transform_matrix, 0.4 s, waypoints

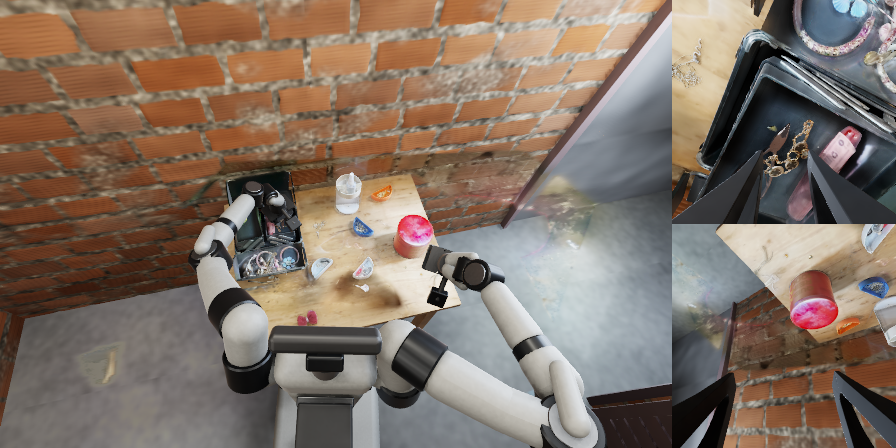R 288 -312 387, 47 -17 -87, 34 94 0, 69. L 539 189 168, -1 0 -100, -68 74 1, 32. Camera -134 -14 1267, 52 0 -85, 3 -100 1
right matrix: -0.813 0.342 0.472 0.288 0.297 0.940 -0.170 -0.312 -0.501 0.002 -0.865 0.387; gripper: 0.069
left matrix: -0.737 -0.676 -0.009 0.539 -0.676 0.737 0.003 0.189 0.005 0.009 -1.000 0.168; gripper: 0.032

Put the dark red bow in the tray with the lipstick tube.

right matrix: -0.813 0.343 0.471 0.288 0.298 0.939 -0.170 -0.312 -0.501 0.003 -0.866 0.387; gripper: 0.070
left matrix: -0.727 -0.686 0.000 0.465 -0.686 0.727 0.008 0.164 -0.005 0.006 -1.000 0.226; gripper: 0.090
